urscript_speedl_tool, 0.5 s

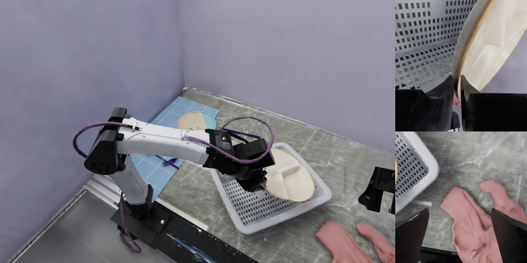R 470 470 185, 22 76 62, 95 -1 -31, 86. L 192 534 269, 51 82 28, 71 -58 39, 8. Camera 703, -1 73 68, 100 1 0

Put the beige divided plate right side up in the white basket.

speedl(in_tool([0.000, 0.000, 0.000, 0.00, 0.00, 0.00]), a=5) # right
rq_move(0) # right
speedl(in_tool([0.000, -0.001, 0.002, 0.00, 0.00, -0.01]), a=5) # left
rq_move(255) # left
